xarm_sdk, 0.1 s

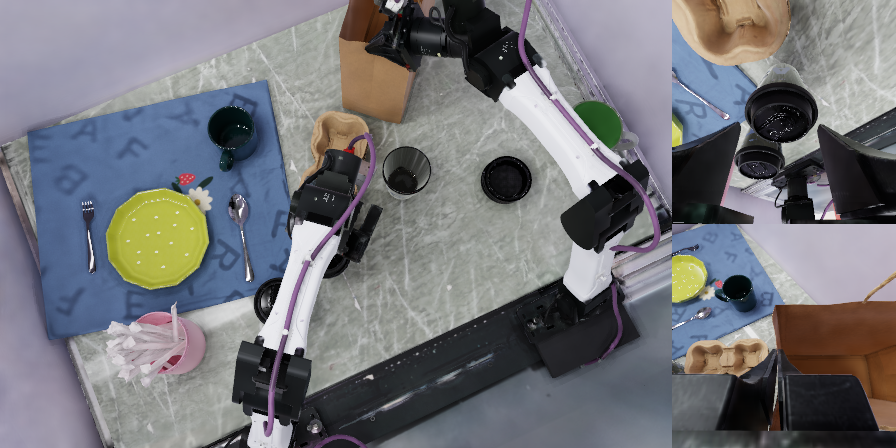R 512 -120 299, 60 70 -39, 76 -66 0, 3. L 282 65 135, 10 -12 -99, -75 -66 0, 87. Camera 66 139 1309, 20 -8 -98, -42 -91 -1
right.set_servo_cartesian([512.1, -120.3, 298.8, -179.5, -67.0, 48.6])
right.set_gripper_position(27)
left.set_servo_cartesian([282.2, 64.7, 135.3, 179.8, -9.0, -48.3])
left.set_gripper_position(844)

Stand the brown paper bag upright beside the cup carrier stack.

right.set_servo_cartesian([514.8, -123.1, 308.8, -178.7, -66.7, 48.0])
right.set_gripper_position(0)
left.set_servo_cartesian([305.3, 54.1, 152.1, 180.0, -15.3, -46.4])
left.set_gripper_position(850)
